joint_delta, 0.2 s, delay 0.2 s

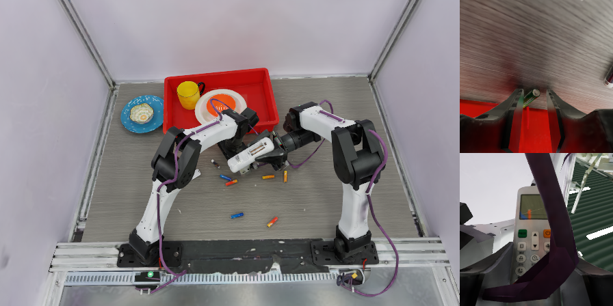R joints 20 116 82 -85 -83 60, 248 -32 215, -40 91 -10, -92 -40 0, 47. L joints -39 131 103 -60 -9 109, 390 61 12, 11 10 -99, -53 85 3, 28. Camera -176 18 947, 50 3 -86, -1 -100 -4

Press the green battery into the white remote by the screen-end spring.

R500500500500500500489 L502508475551493493499
